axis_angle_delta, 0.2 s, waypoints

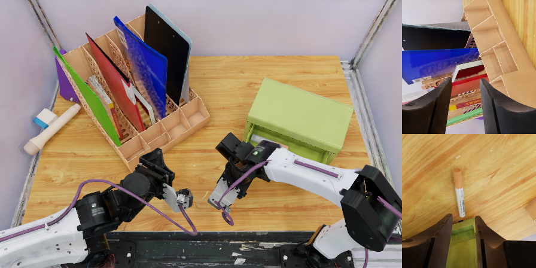R 233 -88 79, 17 21 -96, 50 82 27, 30. L 219 129 194, 80 -49 -35, -35 10 -93, 35. Camera -167 7 972, 51 1 -86, 2 -100 -1

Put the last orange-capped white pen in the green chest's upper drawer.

right position: 0.6 0.3 -1.2; rotation: -0.80 -0.17 0.58 2.5; gripper: 3.0
left position: 0.0 0.0 0.0; rotation: -0.87 -0.44 0.22 0.1; gripper: 3.4
